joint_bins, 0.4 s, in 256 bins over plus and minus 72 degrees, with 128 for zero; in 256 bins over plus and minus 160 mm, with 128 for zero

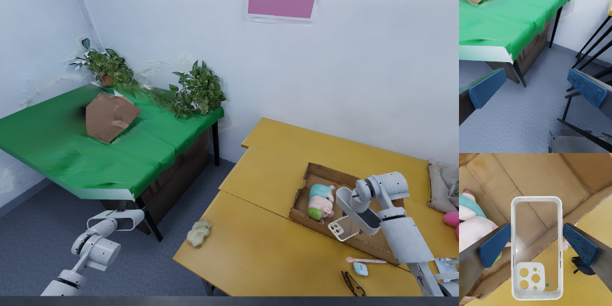R joints -72 71 83 -91 -2 99 68, 453 -498 128, 16 -37 -92, -92 -40 0, 75. L joints -81 -91 104 -98 20 43 -23, 525 420 118, 75 2 -66, 3 -100 0, 94. Torso joints 368. Base. Camera 60 0 886, 73 0 -69, 0 -100 0

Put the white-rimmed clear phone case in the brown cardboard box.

127 110 143 146 147 106 100 184 128 128 128 128 128 128 128 255 128 128 128 128
